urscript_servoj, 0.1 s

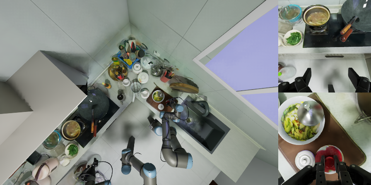R joints -145 -73 -137 -50 95 -25, 119 -657 120, 18 -10 -98, -50 -87 0, 26. L joints -46 -53 -110 -85 73 40, 370 358 413, 48 2 -88, 0 -100 -2, 87. Camera 418 -394 1453, 7 -7 -100, -74 -67 0
servoj([-2.5246, -1.2812, -2.3962, -0.8694, 1.6624, -0.4310]) # right
rq_move(180) # right
servoj([-0.8008, -0.9299, -1.9185, -1.4893, 1.2717, 0.7056]) # left
rq_move(2) # left

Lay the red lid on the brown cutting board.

servoj([-2.5098, -1.4262, -2.4385, -0.6833, 1.6582, -0.4164]) # right
rq_move(255) # right
rq_move(0) # left
